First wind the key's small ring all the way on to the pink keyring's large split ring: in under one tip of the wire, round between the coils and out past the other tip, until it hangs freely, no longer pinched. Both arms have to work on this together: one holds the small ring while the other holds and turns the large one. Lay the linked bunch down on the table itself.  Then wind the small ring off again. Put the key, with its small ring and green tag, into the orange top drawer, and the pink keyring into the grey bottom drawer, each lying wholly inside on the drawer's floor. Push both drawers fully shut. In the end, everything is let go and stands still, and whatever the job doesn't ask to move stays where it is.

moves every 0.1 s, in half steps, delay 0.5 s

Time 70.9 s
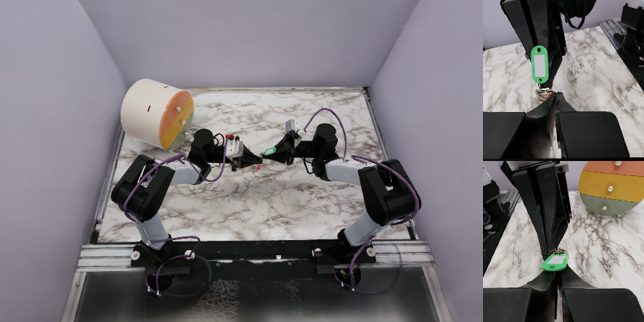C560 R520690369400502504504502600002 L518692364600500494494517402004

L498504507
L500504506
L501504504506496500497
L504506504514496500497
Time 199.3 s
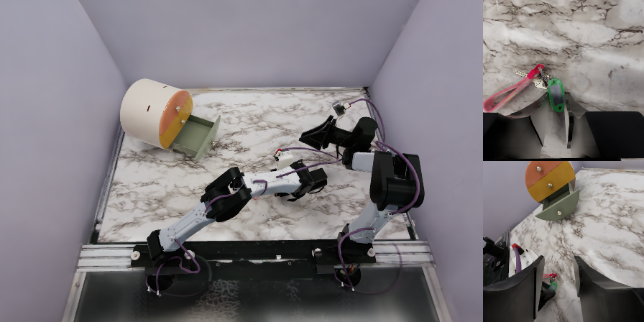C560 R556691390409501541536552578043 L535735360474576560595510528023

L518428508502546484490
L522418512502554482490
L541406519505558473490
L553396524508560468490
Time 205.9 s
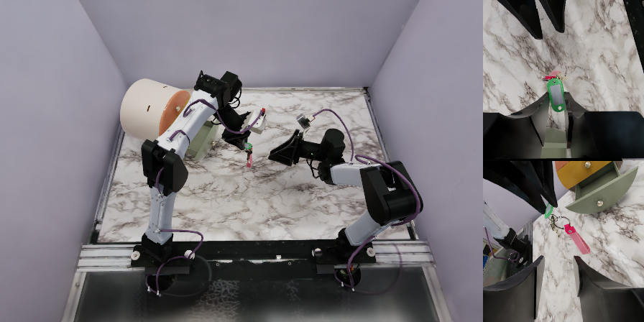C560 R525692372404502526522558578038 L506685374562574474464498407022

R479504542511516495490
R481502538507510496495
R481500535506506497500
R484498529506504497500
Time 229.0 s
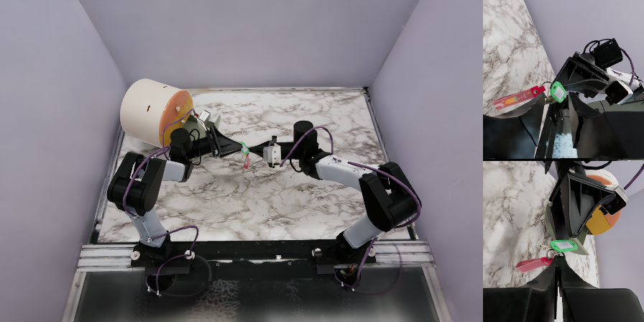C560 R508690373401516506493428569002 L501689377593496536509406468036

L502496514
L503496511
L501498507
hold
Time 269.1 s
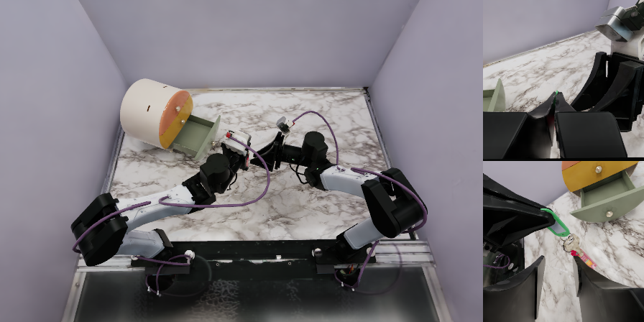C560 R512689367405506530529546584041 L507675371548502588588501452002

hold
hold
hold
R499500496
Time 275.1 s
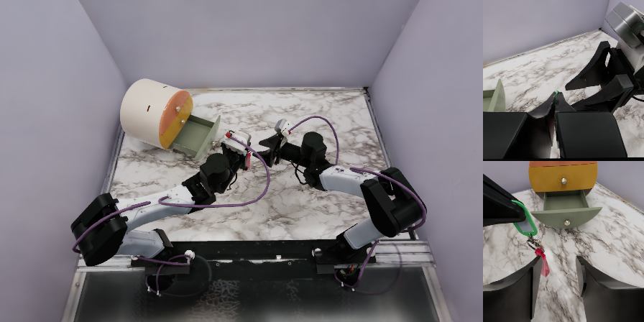C560 R515692377411509545545502589049 L507675371548501588588501452002

R487478510506500503500
R494480503
R500480497
R502480490490500510492
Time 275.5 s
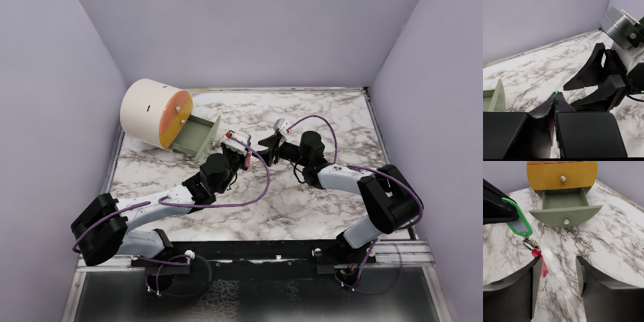C560 R514692379411509545545502589049 L507675371548501588588501452002

R503482483475500518492
R499482476461500523494
R497482470454498527500
R494486470451498527500
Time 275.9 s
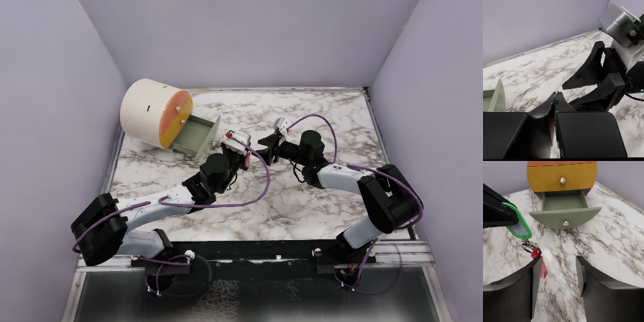C560 R514692379411508545545502589049 L507675371548501588588501452002

R494490470453498526500
R495492474460498522500
R491492476464498520500
R489492477464498520500
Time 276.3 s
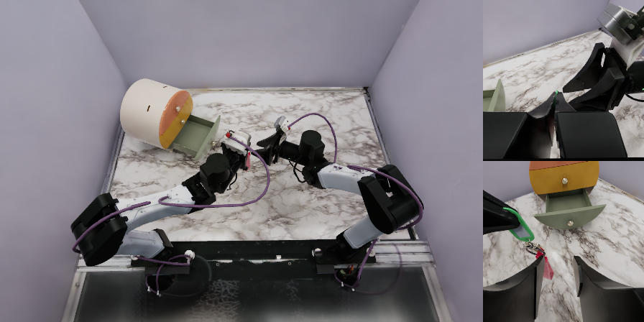C560 R513691377411508544545517588042 L507675371548501588588501452002

R486492477465498522500
R491494481474498516500
R492498486483498511500
R493500487490498507500
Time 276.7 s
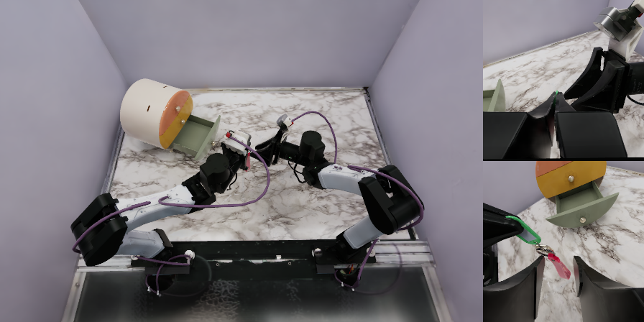C560 R512691375410508543542538582042 L507675371548501588588501452002

R495502489494498503500
R496504490
R496504490
R496504493
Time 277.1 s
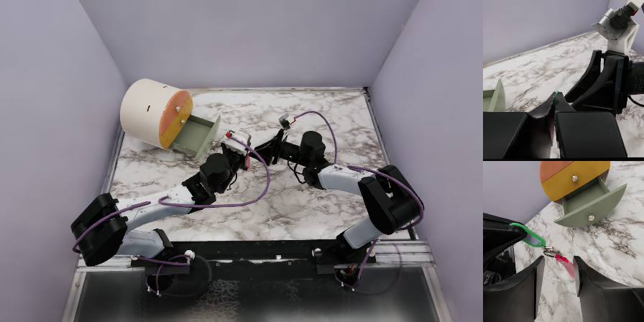C560 R512690374410507543540551576042 L507675371548501588588501452002

R499502496
hold
hold
hold
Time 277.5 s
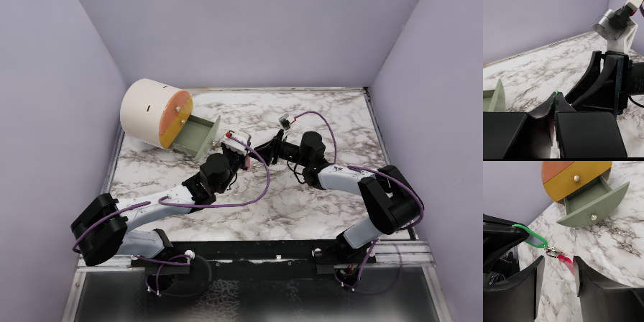C560 R511690373410507542539553575042 L507675371548501588588501452002

R500498500501512501500
R500498497503522503500
R502496496503534503500
R504484502506542506500
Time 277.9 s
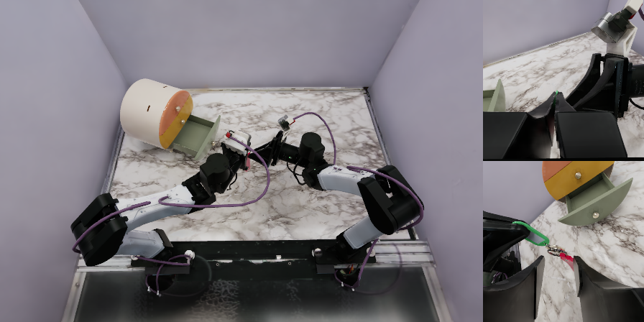C560 R511690372409507542538554575042 L507675371548501588588501452002

R510470513510548507500
R514468517511550509500
R512474524507540507500
R509478530506530506500
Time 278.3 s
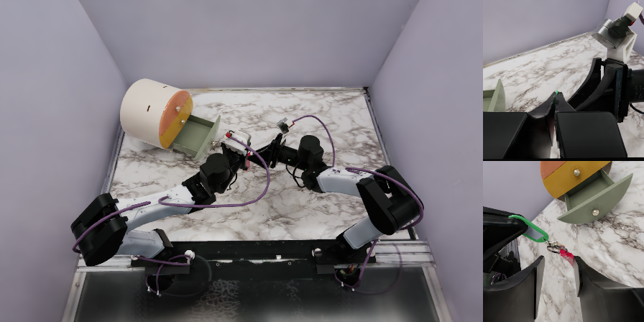C560 R510694369411509545542555572042 L507675371548501588588501452002

R505476534506520506500
R499478531507514504500
R496480525506510503500
R497480523506508503500
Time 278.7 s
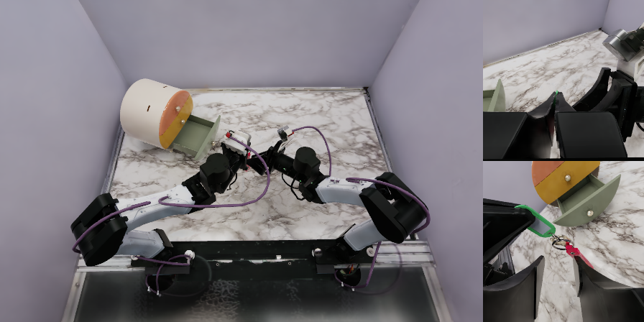C560 R509693368420507559553553566042 L507675371548501588588501452002

R497472523507506504500
R497470520507506504500
R497472520507506504500
R495472518507506504500
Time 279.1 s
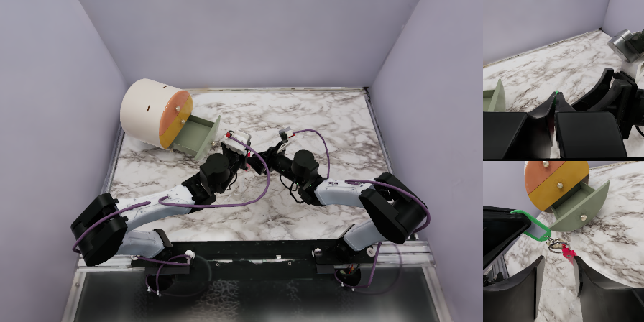C560 R510693370423507564557553563042 L507675371548501588588501452002

R497476517506504503500
R498486510
R501496504
hold
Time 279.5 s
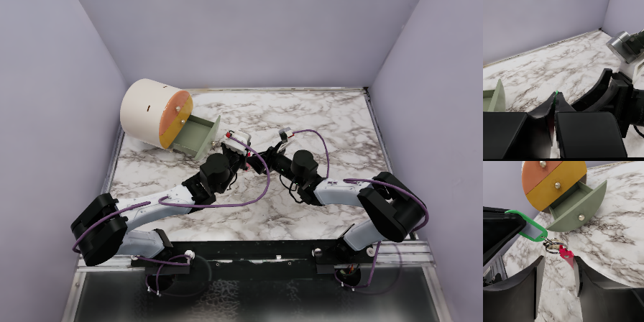C560 R510693370424506565557553562042 L507675371548501588588501452002

R501504499
R501504499
R501504499
R501504499
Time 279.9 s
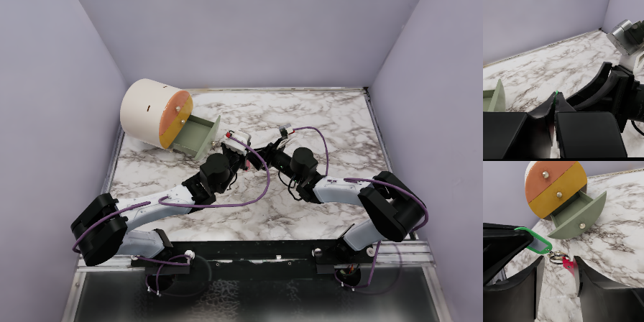C560 R509689372425503566557553563042 L507675371548501588588501452002

R500504497
R500504497
R500504497
R501504499
R500506497499500499495
R500506497499500499495
R500506497499500499492
R501506499499500499495
R501506499
R501506499
R501506499
R501506499
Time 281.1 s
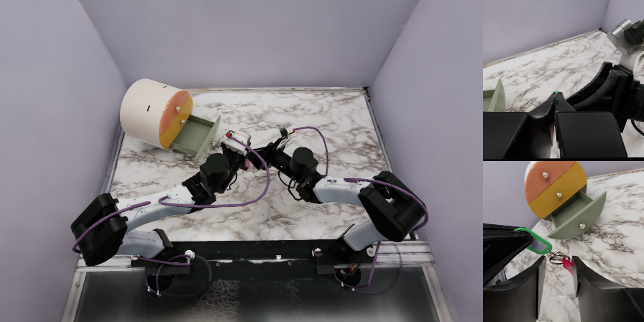C560 R509689372425503566557553563037 L507675371548501588588501452002

R501506499499500499495
R500506500499500499495
R500504500
R500504500
R500504500
R500504500
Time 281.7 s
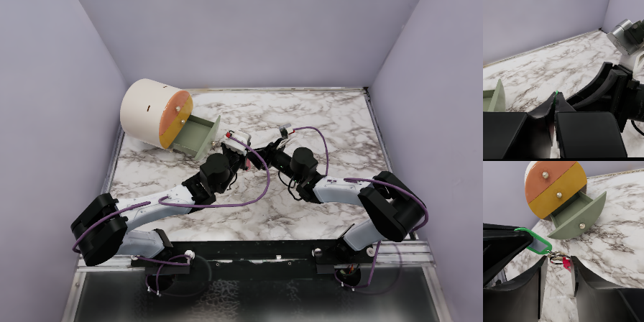C560 R509689372425503566557553563033 L507675371548501588588501452002

R500504500500500500492
R501504499500500500492
R499504499500500500492
R500504500
R501504499
R501504499
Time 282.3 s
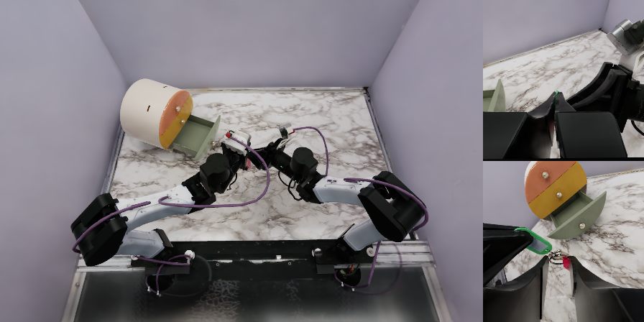C560 R509689372425503566557553563030 L507675371548501588588501452002

R500504500
R500504500
hold
hold
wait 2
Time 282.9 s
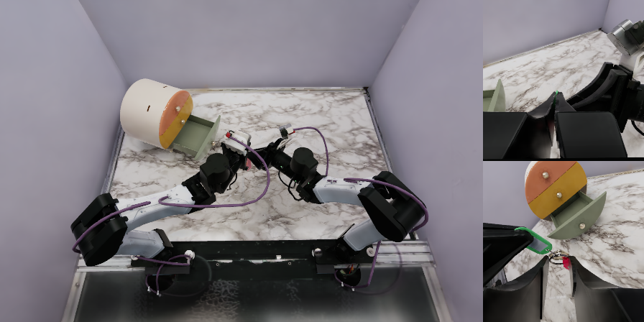C560 R509689372425502566557553563030 L507675371548501588588501452002

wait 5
R503500497500492497490
R507496496502484496490
R510494490507474493490
R513492488510468490490
R509492486509474492490
R505492487507480493490
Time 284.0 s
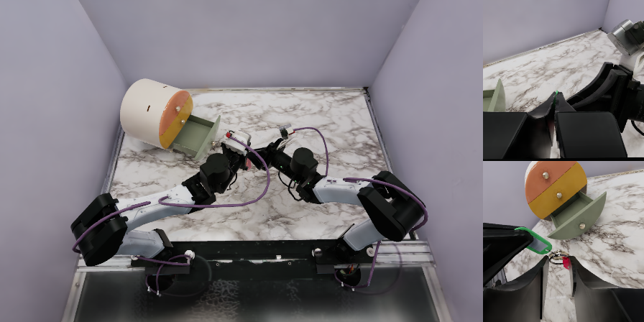C560 R509690372425502566557553563030 L507675371548502588588501452002

R502492490503488494490 L497498503
R502492496502492496490 L497498503
R503492497
R503492500
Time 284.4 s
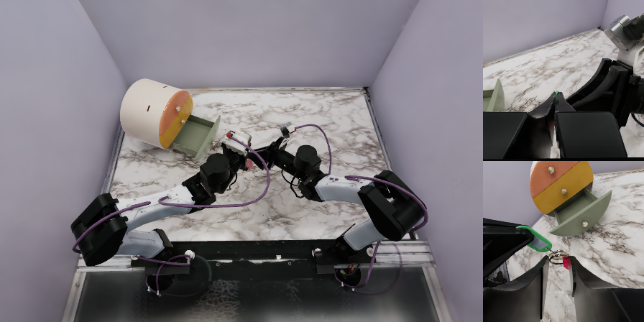C560 R510690372418502558551550570030 L508675371549502587587501451002

R503492500
R501492501
R499494501
R499494501
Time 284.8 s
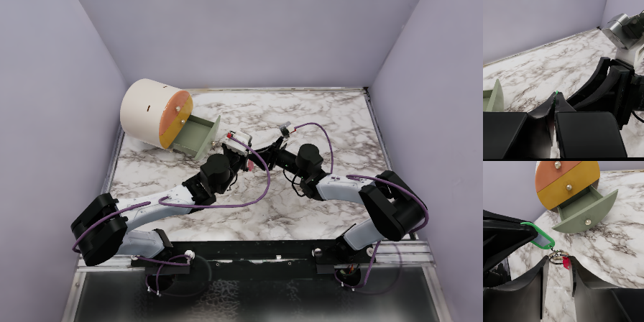C560 R510690371416502555549548573030 L508675370549502587587501451002

R499494501
R499494501
R499494501
R500496500
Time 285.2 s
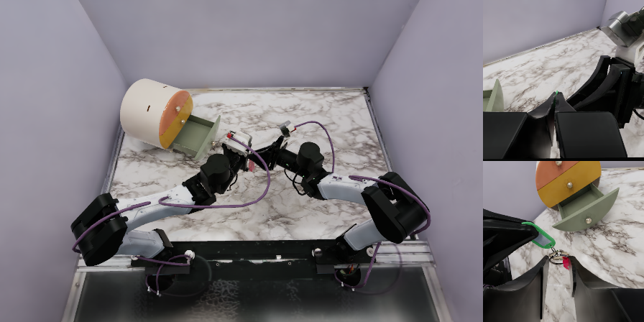C560 R511689370415504553549548573030 L508675370549502587587501451002

hold
hold
hold
hold
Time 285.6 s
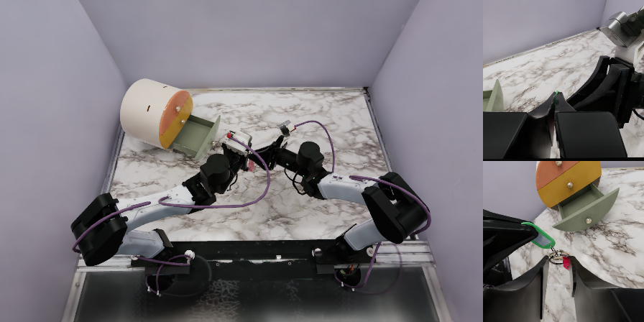C560 R511689371415504553549548573030 L508675370549501587587501451002

R500492500503498500490
R501488499504496499490
R500488497517494492490
R500490497530494482490
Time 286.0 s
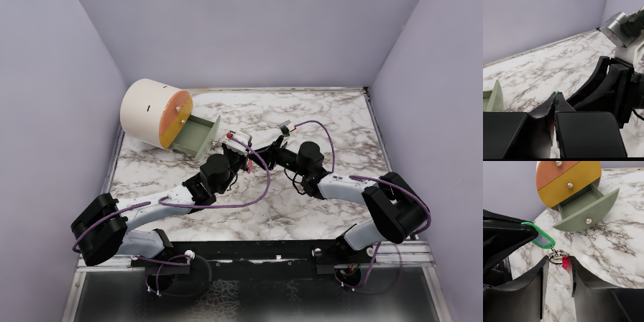C560 R511689371415504553549548573030 L508675370549501587587501451002

R496492496539492477490 L500506500
R494494494546492473490 L500508500
R493494493547490472490 L500508500
R493496493550490472490 L499508499
R494496494537492478490 L499508499
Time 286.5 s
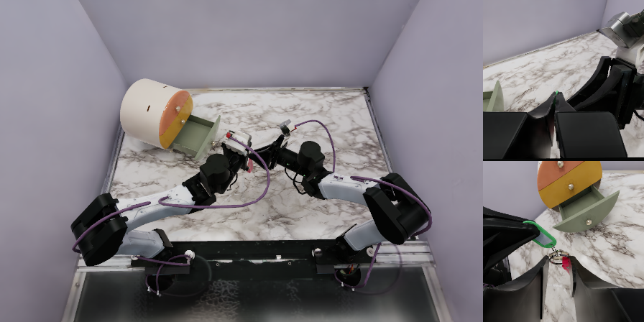C560 R511688370415503552549543576030 L508674371549500587587500451002

R493496496523494486490 L499506499
R494496494513496493490 L499506499
R494496494506498497490 L499506499
R494496494 L499506499
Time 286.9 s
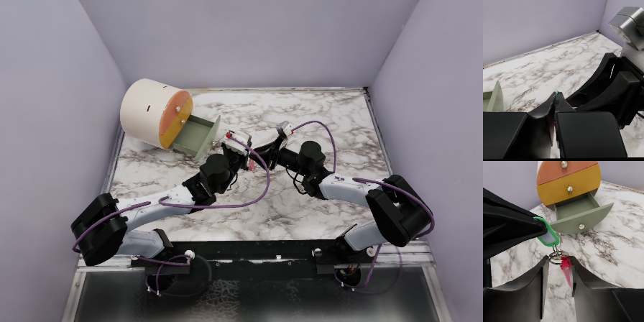C560 R511687370414503550550520584030 L508674371549500587587500451002

R494496494 L499506499
R496496496 L500506500
R497494497 L500504500
R499494499
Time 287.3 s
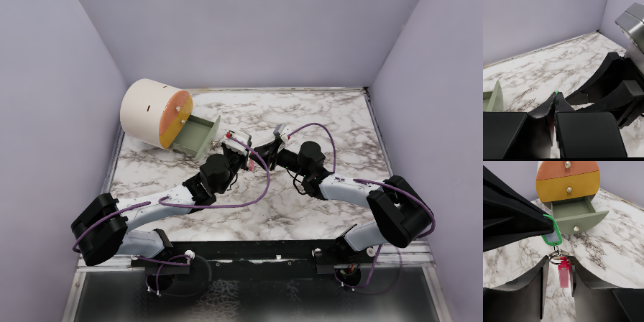C560 R511687370413503549549509587030 L508674371549500587587500451002

R497494500
R497494500
R499494501
R499494501
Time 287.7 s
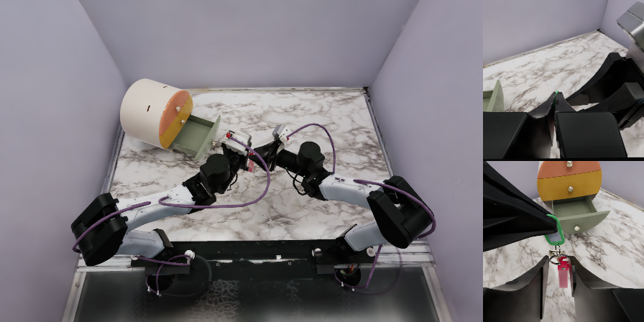C560 R511688370413504549549508587030 L508675371549501587587500451002

R499494501
R500494503
R500494503
R499494499514496495490
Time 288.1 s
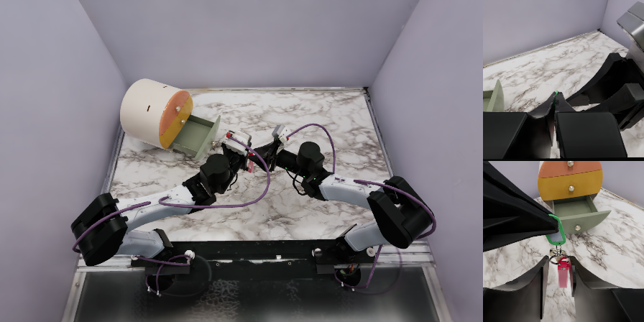C560 R510688369412504548548508587030 L508675371549501587587500451002

R497494497529494487490
R497494494540492481490
R496492490547490477490
R496492487552490476490
R496494487553488475490
R498500486553488475490 L503502497
R500506486553488475490
